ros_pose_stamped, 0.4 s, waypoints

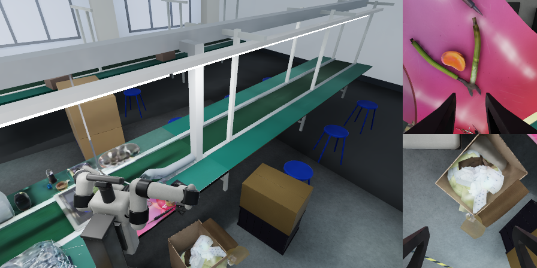R 267 -297 156, -1 0 -100, 100 -1 -1, 89. L 228 36 87, 9 -2 -100, -100 1 -9, 31. Camera -748 -570 1439, 83 12 -55, 15 -99 0
right_pose: {position: {x: 0.2670, y: -0.2967, z: 0.1564}, orientation: {x: -0.711, y: -0.703, z: 0.006, w: 0.004}}
right_gripper: {position: 0.0893}
left_pose: {position: {x: 0.2277, y: 0.0361, z: 0.0871}, orientation: {x: -0.703, y: 0.710, z: -0.041, w: 0.025}}
left_gripper: {position: 0.0307}

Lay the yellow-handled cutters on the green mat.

right_pose: {position: {x: 0.2670, y: -0.2966, z: 0.1566}, orientation: {x: -0.711, y: -0.703, z: 0.006, w: 0.004}}
left_pose: {position: {x: 0.2214, y: 0.0272, z: 0.0685}, orientation: {x: -0.680, y: 0.732, z: -0.029, w: 0.025}}
left_gripper: {position: 0.0298}
